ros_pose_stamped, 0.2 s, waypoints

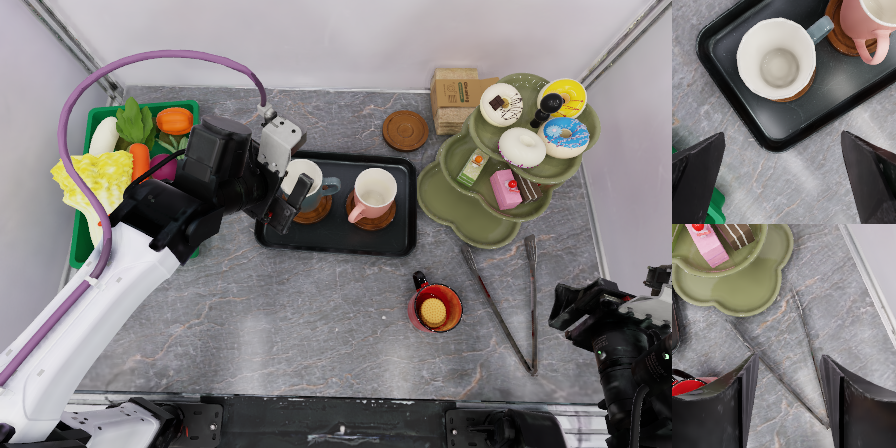R 221 -359 234, 82 -29 -49, -33 -94 0, 51. L 391 109 195, 55 -38 -74, -58 -81 -2, 92. Camera 150 2 766, 31 0 -95, 2 -100 0
right_pose: {position: {x: 0.2208, y: -0.3590, z: 0.2341}, orientation: {x: 0.851, y: -0.144, z: 0.498, w: 0.083}}
right_gripper: {position: 0.0506}
left_pose: {position: {x: 0.3906, y: 0.1086, z: 0.1954}, orientation: {x: 0.888, y: -0.289, z: 0.343, w: 0.101}}
left_gripper: {position: 0.0921}

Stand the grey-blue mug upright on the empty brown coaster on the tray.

right_pose: {position: {x: 0.2207, y: -0.3591, z: 0.2341}, orientation: {x: 0.851, y: -0.144, z: 0.499, w: 0.083}}
right_gripper: {position: 0.0501}
left_pose: {position: {x: 0.3876, y: 0.1109, z: 0.1916}, orientation: {x: 0.892, y: -0.289, z: 0.332, w: 0.102}}
left_gripper: {position: 0.0926}
